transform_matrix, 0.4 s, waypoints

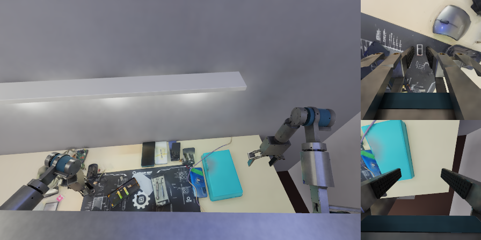R 414 -387 192, -1 -1 -100, 1 -100 1, 92. L 338 457 14, 0 0 -100, 91 41 0, 30. Base. Camera 55 0 958, 64 -1 -77, 1 -100 2
right matrix: 1.000 0.008 -0.006 0.414 0.008 -1.000 -0.013 -0.387 -0.007 0.013 -1.000 0.192; gripper: 0.092
left matrix: -0.412 0.911 -0.003 0.338 0.911 0.412 0.003 0.457 0.004 -0.001 -1.000 0.014; gripper: 0.030
base: 0.000 0.000 0.000

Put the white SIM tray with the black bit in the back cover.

right matrix: 1.000 0.008 -0.008 0.414 0.008 -1.000 -0.014 -0.387 -0.008 0.013 -1.000 0.192
left matrix: -0.408 0.913 -0.005 0.337 0.913 0.408 0.002 0.457 0.004 -0.003 -1.000 0.014; gripper: 0.025
base: 0.000 0.000 -0.001
